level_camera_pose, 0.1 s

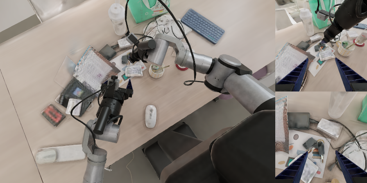R -19 841 382, -42 82 38, 67 0 74, 79. L -79 736 196, 19 47 86, 98 0 -21, 80. Camera 928, 0 98 18, 100 0 0
R495710346458582538567500574079 L480684299519547586598500479080

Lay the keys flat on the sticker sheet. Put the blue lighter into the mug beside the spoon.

R495710346457582538567500574080
